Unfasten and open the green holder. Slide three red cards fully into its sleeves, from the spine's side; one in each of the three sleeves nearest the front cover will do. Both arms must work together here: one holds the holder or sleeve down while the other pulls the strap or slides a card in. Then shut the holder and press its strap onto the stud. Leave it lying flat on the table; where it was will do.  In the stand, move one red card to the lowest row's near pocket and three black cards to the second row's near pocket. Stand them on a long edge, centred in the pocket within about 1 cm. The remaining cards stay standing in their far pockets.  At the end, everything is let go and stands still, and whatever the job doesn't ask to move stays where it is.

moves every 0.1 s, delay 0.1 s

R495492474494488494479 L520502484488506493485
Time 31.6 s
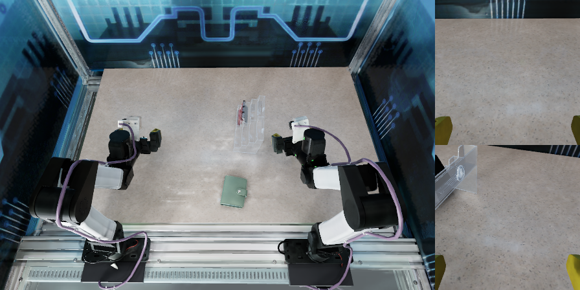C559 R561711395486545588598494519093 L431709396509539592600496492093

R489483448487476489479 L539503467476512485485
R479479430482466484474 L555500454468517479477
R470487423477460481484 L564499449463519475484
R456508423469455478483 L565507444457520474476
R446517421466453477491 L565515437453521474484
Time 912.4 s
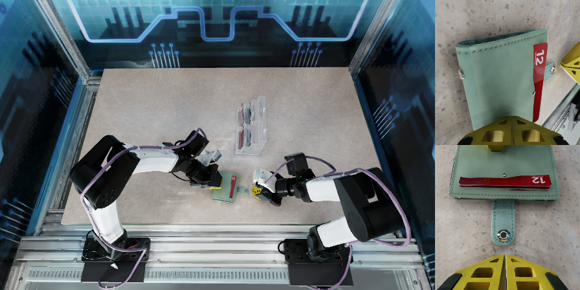C559 R527729346425564516519498598000 L500726348565574483572433484000

R498507501
R499506500
R499506499497500499500
R499506498497500498500
R499506498497500498500
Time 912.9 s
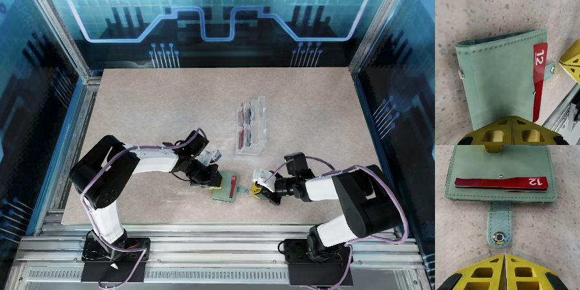C559 R526730347424563516519497598000 L500726348565574483572433484000

R500506498497500498500
R500506498497500498500
R500500500500500500500
R500500500
hold
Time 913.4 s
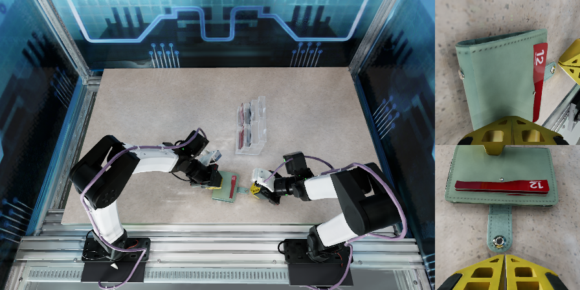C559 R526730347424563515518498598000 L500726348565574483572433484000

hold
R499500499
R497500499
R496499499
R496499500
R497497500
R498496501
R498494502
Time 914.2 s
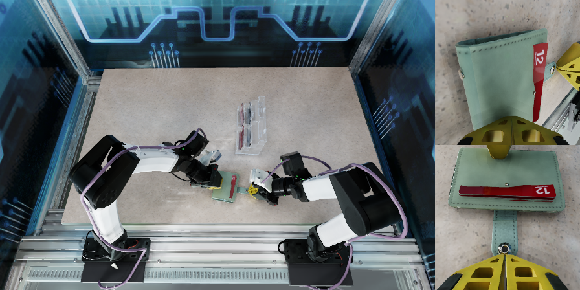C559 R524730347424563514517498598000 L500726348565574483572433484000

R496492502
R495490502
R494488502
R494488502
R494488502501499503500
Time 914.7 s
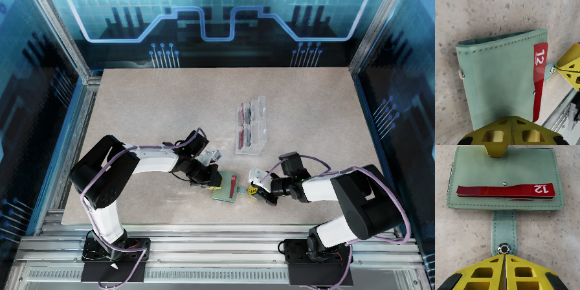C559 R524729347426565516519498598000 L500726348565574483572433484000

R494488502501499503500
R494488502501498503500
R494488502502498503500
R494488502502498504500
R496490502502499503500
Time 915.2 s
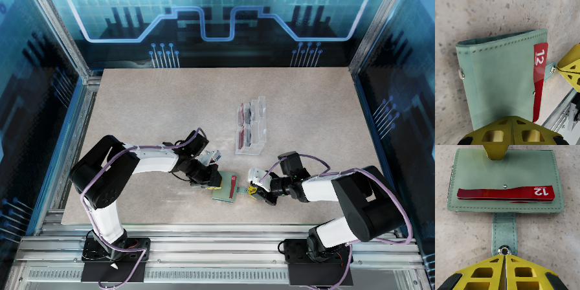C559 R523729347426565515519498598000 L500726348565574483572433484000

R498494501
R499497500
hold
hold
hold
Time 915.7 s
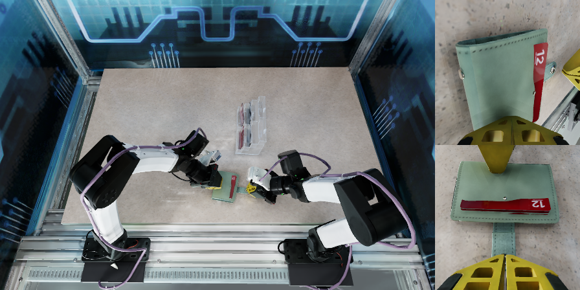C559 R522726347424563516518497598000 L500726348565574483572433484000

hold
R500500501499500497514
R499500501498500493513
R499501501497501489522
R502505501496502486513
R505509500495504484520
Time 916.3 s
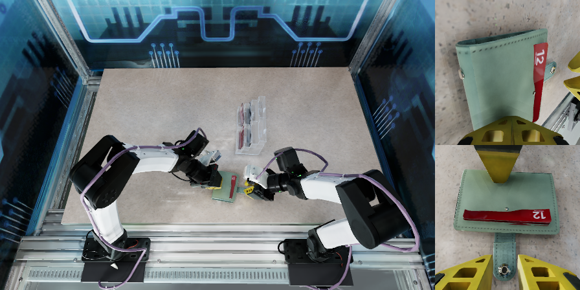C559 R520724347426566513516498599021 L500726348565574483572433484000

R508511500495504483513
R509513499496504486507
R510514500497504490500
R510516500498504492500
R508516501499503494500
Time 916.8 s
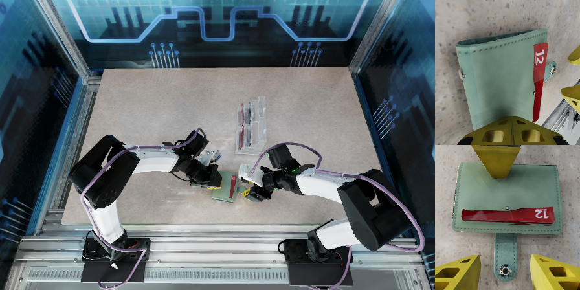C559 R519725347434574511517500599037 L500726348565574483572433484000

R507515500499502495500
R507514500499502495500
R506513500499502496500
R506512500499502496500
R506512500499502496500
R506512500500502496500
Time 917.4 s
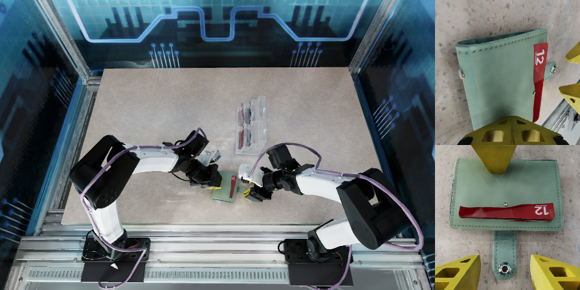C559 R520726347435575511518500598037 L500726348565574483572433484000

R505511500500502496500
R504507500
R503505499
R501503499
hold
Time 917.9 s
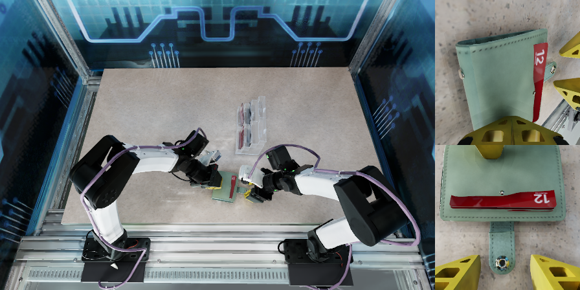C559 R521728348438577512519500598037 L500726348565574483572433484000

hold
hold
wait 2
R499501498
R498502497
R498503497500500500494
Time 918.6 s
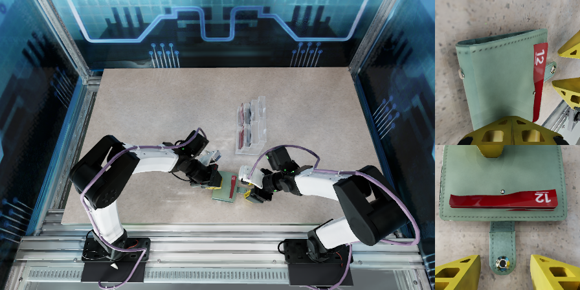C559 R521729347438577512519500598037 L500726348565574483572433484000

R499503499500500500494
R500502501
R500501502
hold
hold
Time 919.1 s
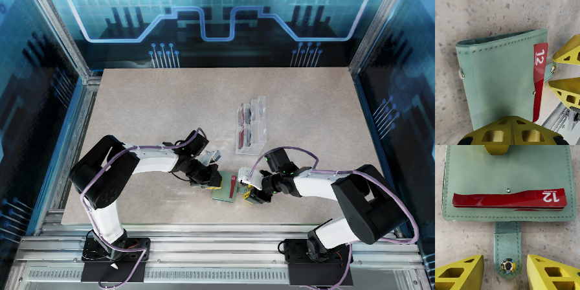C559 R521730347438577512519500598032 L500726348565574483572433484000

hold
R501500501500500500495
R501500501500500500495
R501500501500500500495
R500500500500500500495
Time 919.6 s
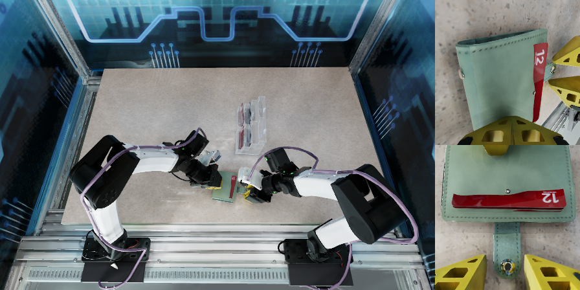C559 R521730347438577512519500598027 L500726348565574483572433484000

R500500500500500500495
hold
hold
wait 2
R500500499500500500495
R500500499500500500495
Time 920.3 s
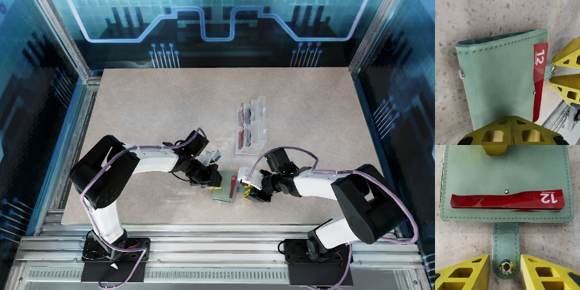C559 R521730347438577513519499598021 L500726348565574483572433484000

R500500498499500500495
R500500499499500500495
R500500499499500500495
R500500499499500500509
hold
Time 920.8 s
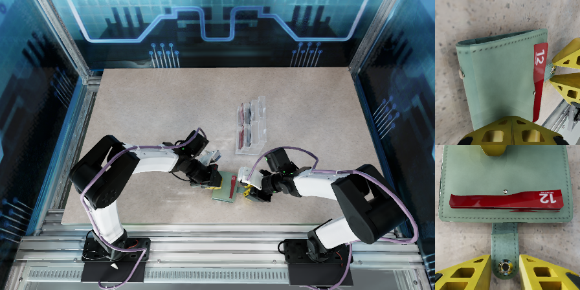C559 R521730347438577513519499598020 L500726348565574483572433484000

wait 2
R499496499
R499492500
R497489501
R495485502
R493482502
R491479503
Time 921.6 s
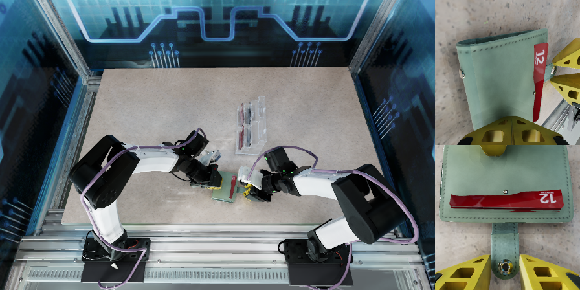C559 R521730347439578512519501598020 L500726348565574483572433484000

R488478505
R486477505502499503500
R483476507503499504500
R479474508504499505500
R477473509504498506500
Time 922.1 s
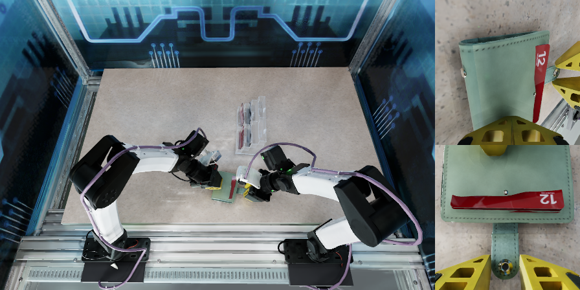C559 R521729346443581510521503598020 L500725348565574483572432484000

R475472510505498507500
R474472512506497509500 L501500502
R474472513507497510500 L501500502
R475472514508496511500 L501500502
R475472514508496511500 L502499503
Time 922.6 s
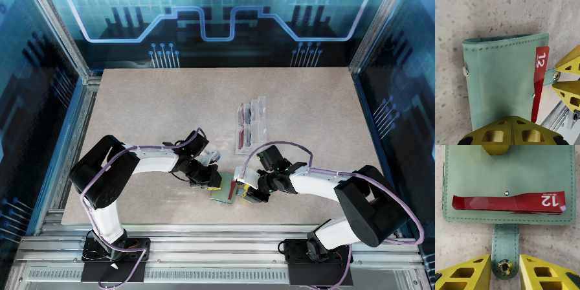C559 R520729345446584509523505597020 L500726347565574482572433485000

R475472514508496511500 L502500502
R475472514508496511500 L502499503
R475472514508496511500 L501499503
R476473514508496511500 L501499503
R476474514508496511500 L502499503
R476474514508496511500 L502499503
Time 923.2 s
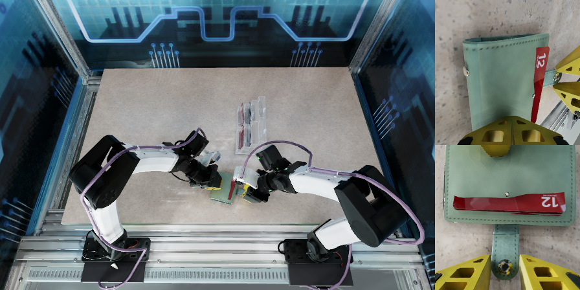C559 R520728345446584508523505597020 L500726347565574482572433485000

R476474514509496511500 L502499503
R477474514509496511500 L502499503
R477474514509496511500 L502499503
R481478512509498511500 L502499503
R485481510509499511500 L502499503
R485481509509499511500 L502499503
R488484508509500510500 L502499503
R491486506508501509500 L502499503
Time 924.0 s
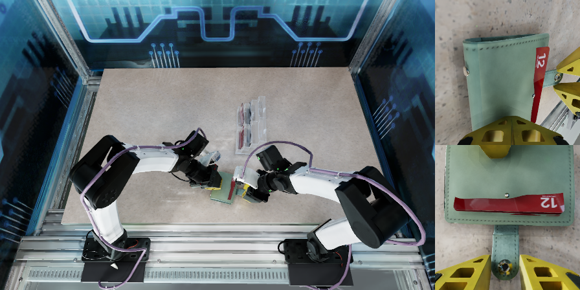C559 R520728345446583509524505597020 L500726347565574482572433485000

R493489505508501509500 L502500503
R493489505507501508500 L502500503
R495491504506501506500 L502499503
R497493502505501505500 L502499503
R499495501505502505500 L502499503
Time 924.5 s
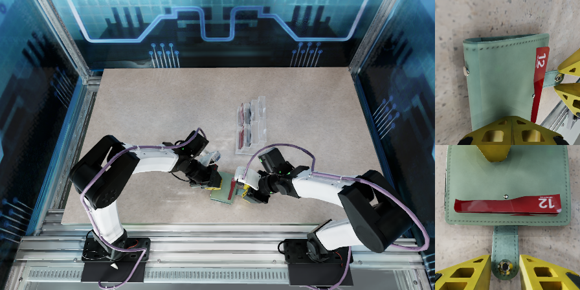C559 R520728345443581513526503597020 L500726347565574482572433485000

R501496500504502504500 L502499503
R501496500504501504500 L502499503
R501497501503501503500 L501500503
R500497501503501502500 L501500504
R500497501503501502500 L501500504
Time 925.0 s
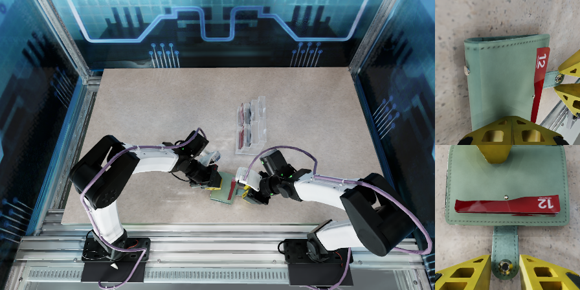C559 R520727345442580515527502596020 L500726347565574482572433485000

R501497501503501502500 L502500503
R501497501503501502500 L502500503
R500497501 L502500503
R500498502 L501500504
R500499502 L501500504
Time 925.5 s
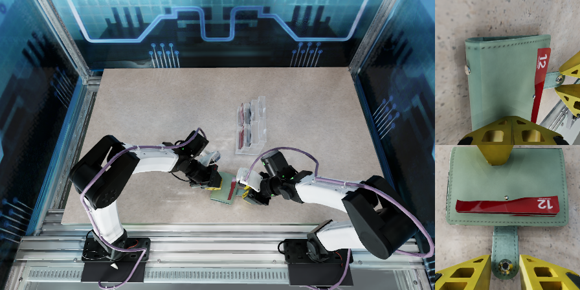C559 R520727344440579516527501596020 L500725347565574482572432485000

R500499502 L501500504
R500499502 L501500503
R500499502 L501500503
R500499502 L501500503
L501500504
L501500504
L501500503
L502500503
L502500503
L501500504
L501500504
L501500503
L502500503
L501500503
L501500503
L501500503
R499498501 L501500502
R498497501 L500500502
R498495501 L500500502
R497494501 L500500502
R496493501 L501500502
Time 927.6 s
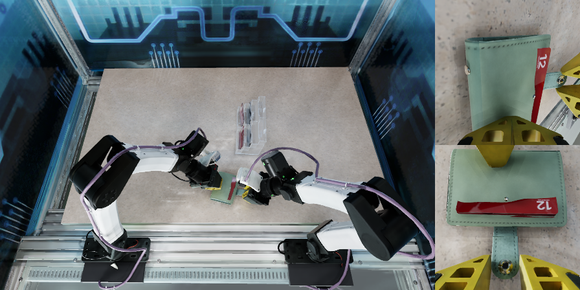C559 R520727344440578517527500596020 L500725347565574482572432485000

R495493501 L501500502
R494492502 L501500502
R493490502 L500500502
R493491502 L500500502
R493491502 L500500502
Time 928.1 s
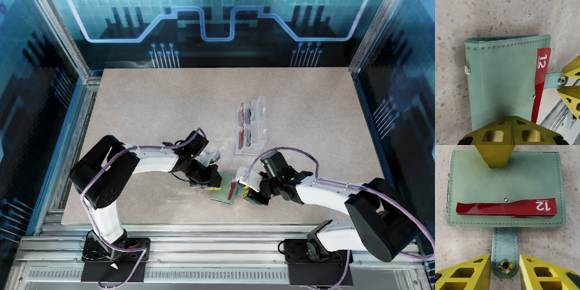C559 R519726344441579518528499596020 L500725347565574482572432485000

R493491502
R493491502 L501500502
R493492502 L501500502
R493492502 L501500502
R493492502 L500500502
R494493502 L500500502
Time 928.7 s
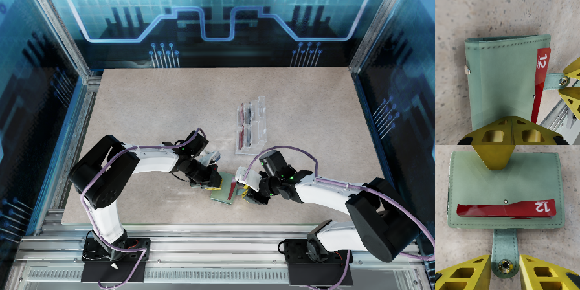C559 R519726345442580518528500596020 L500725347565574482572432485000

R494494501 L500500502
R495495501501498503500
R496496501
R496497501
R497498500
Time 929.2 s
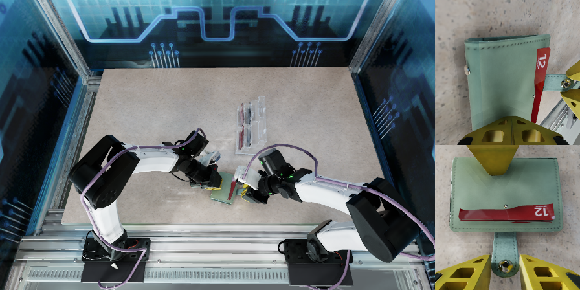C559 R518725345442580517528500596020 L500725347565574482572433485000

R498499500
hold
hold
hold
hold
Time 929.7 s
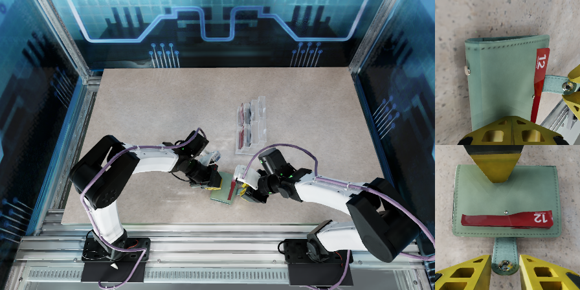C559 R517724345440578517527500596020 L500726348565574482572433485000

R502502499
R502502499
R503503498
R503503498
R503504498
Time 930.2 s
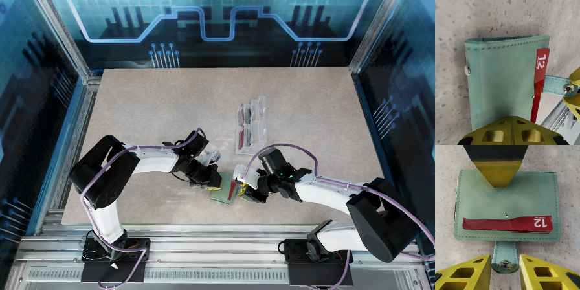C559 R517723345439577517526499596020 L500726348565574482572433485000

R503504498499501498500
R503504498499501498500
R502503499
R500501500
R498500500
R496499501499501499500
R495498501
R493497502
R491497503
R490496503
R489497503
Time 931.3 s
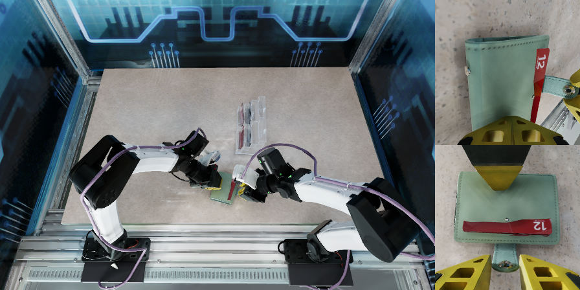C559 R516723346439577518526498597020 L500726348565574482572433485000

R488497504
R487498504
R487499504
R487499504
R486500504
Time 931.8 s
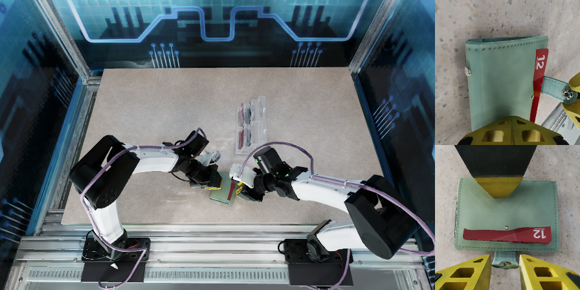C559 R514722346440578517526499596020 L500726348565574482573433485000

R488500504
R490500503
R492501503
R492501502
R493501502
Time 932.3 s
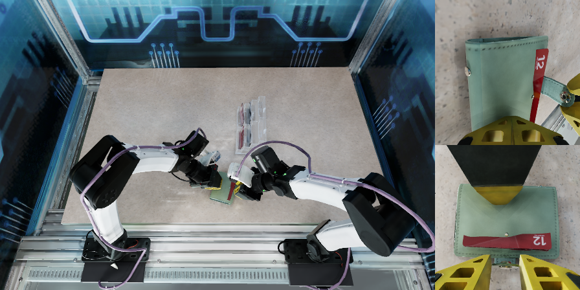C559 R513722346440578517526499596021 L500726348565574482573433485000

R493501502
R494501502
R496501501
R498500501
hold
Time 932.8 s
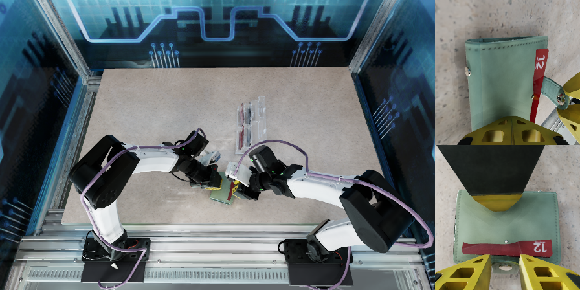C559 R511722347440578517527500596021 L500726348565574482573433485000

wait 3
R498501500
R497502501
R495503501
R495504501
R495505502
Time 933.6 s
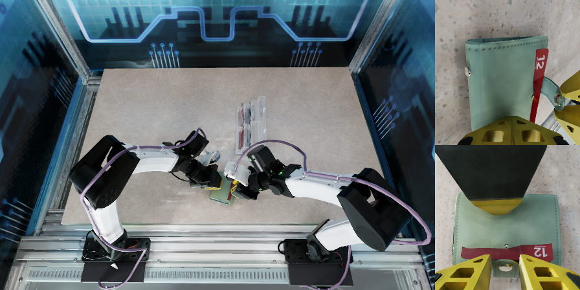C559 R510722347440578517527500596021 L500726348565574482573433485000

R495505501
R496505501
R496506501
R498505500
R499504500
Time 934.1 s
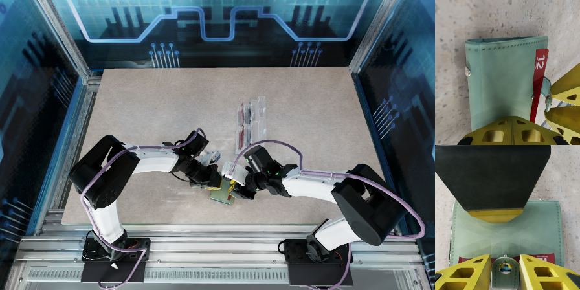C559 R508723348439577517527500596021 L500726348565574483573433485000

R501502500
R502502499
R502502499
R502502499
R502502499
R502502499
R502502499
R502502499
R502502499
R502502499
R502502499
R502502499
R502502499
R502501499
R502502499
R502502499
R502501499
R501501499
R501501499
R502501499
R502501499
R501501499
R501501499
R500502499
R499502500
R498503500
R498504500
R498505500
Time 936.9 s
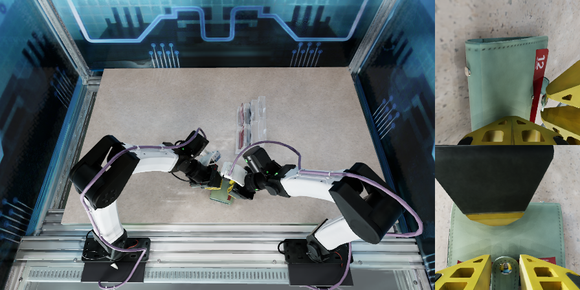C559 R507724348439577517527500596021 L500726348565574483573433485000

R498506500
R498506500
R499506500
R499506500
R500505500
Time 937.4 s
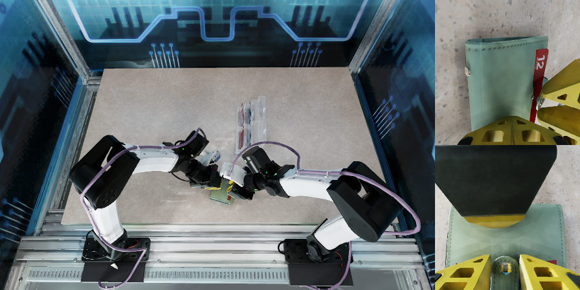C559 R507725348439577518527499596021 L500726348565574483573433485000

R500505500
R500504499
R501504499
R501504499
R501503499
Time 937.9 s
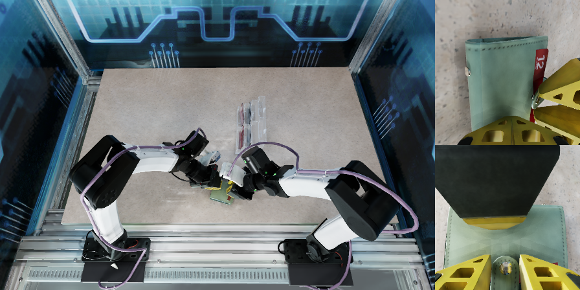C559 R506725348439577518526499596021 L500726348565574483573433485000

R501503499
R502502499
R502502499
R502502499
R502502499
R502502499
R502502499
R502502499
R502501499
R502501499
R502502499
R502501499
R502501499
R502501499
R501501499
R501501499
R501501499
R502501499
R501501499499500500504
R501501498
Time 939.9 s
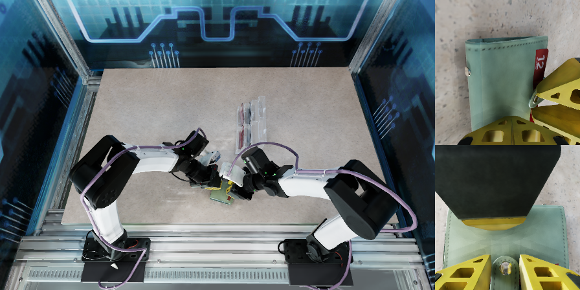C559 R506726349439577518527499596021 L500726348565574483573433485000

R501501498
R501501498
R501501498
R500502498
R500503498
R500504498
R500505498
R500505499
R500506499
R500506499
R500506498
R500506498
R500506499
R500506499
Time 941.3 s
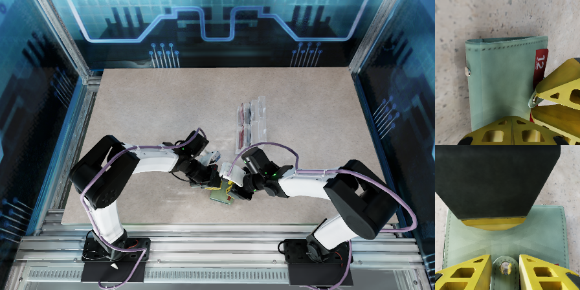C559 R506726349439577518527499596020 L500726348565574483573433485000

R500506499
R500506498
R500506499
R500503499500500500490
R501501499
R501501499499500500514
hold
R501501499499500500509
hold
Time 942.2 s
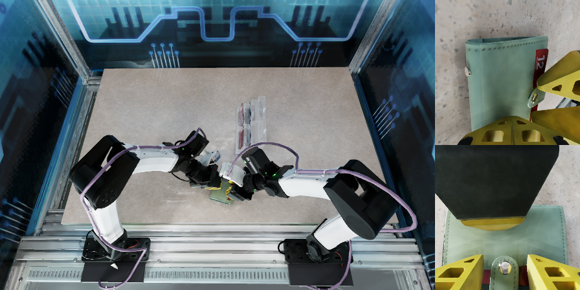C559 R506726349439577518527499596032 L500726348565574483573433485000

R501498498499500499500
R501495498499500498500
R501491499499500497500
R502488500499500496500
R501488501499500497500
R499488503
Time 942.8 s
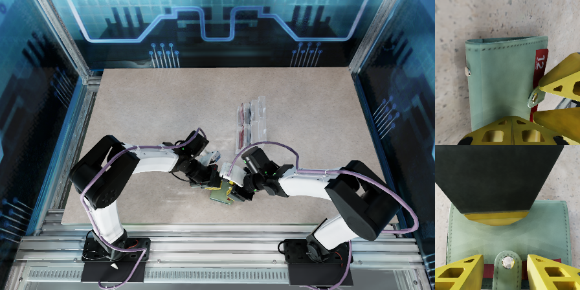C559 R507726348441579516527501596032 L500726348565574483573433485000

R498488505
R497488506503500500500
R497488506503500500500
R495488507504500501500
R494489508505500502500
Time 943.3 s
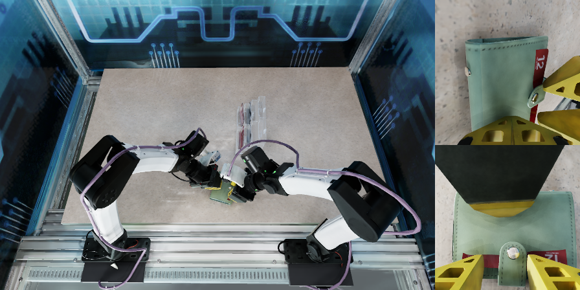C559 R509726346443581513527503596032 L500726348565574483573433484000

R493490508505500503500
R493491508505500503500
R494493506504500503500
R495495505503500503500
R495495505503500503500
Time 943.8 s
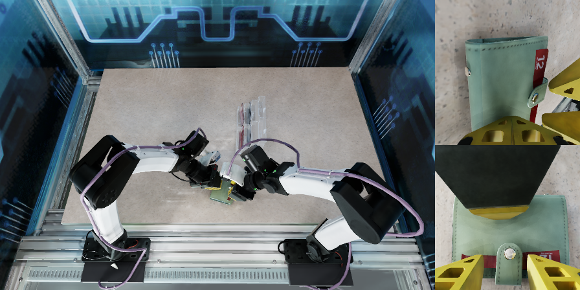C559 R508724347443581515528502596032 L500726348565574483573433484000

R496496504502500502500
R497497503
R498498502
R498499501
hold
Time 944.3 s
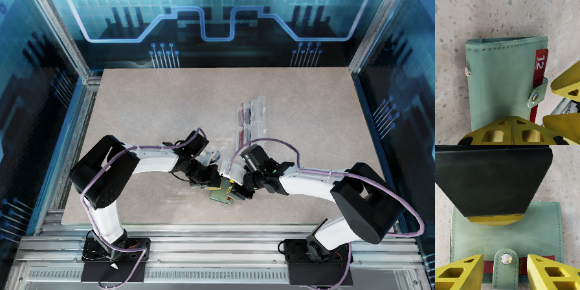C559 R507723348442580516528500596032 L500726348565574483573433485000

hold
hold
hold
R500501500500500500489
R500501500500500500489
